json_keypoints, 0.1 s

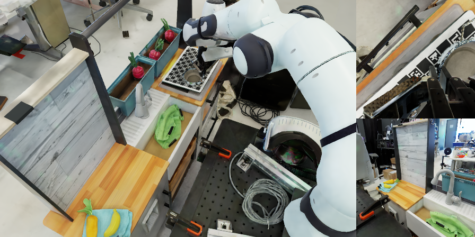R 537 -522 77, 3 8 -100, 65 76 8, 7. Camera 223 340 915, 28 -54 -79, -89 -46 0
{"arm": {"points": [532.7, -531.9, 196.3, 527.9, -532.8, 75.6, 545.7, -512.0, 77.9]}}

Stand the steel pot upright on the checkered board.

{"arm": {"points": [532.0, -535.1, 188.3, 531.0, -531.5, 68.0, 543.8, -516.3, 70.0]}}
